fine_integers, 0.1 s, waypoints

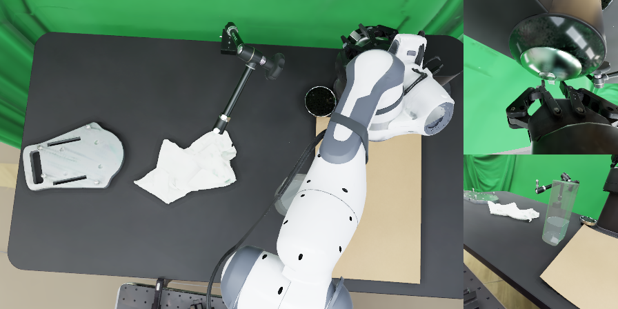R 825 -165 313, 69 37 -62, -62 75 -23, 38. Camera 331 45 1426, 16 3 -99, 13 -99 -1
82455,-16454,31269,-8675,20713,1059,3785

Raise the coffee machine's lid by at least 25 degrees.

82548,-16527,31416,-8694,20732,1067,26
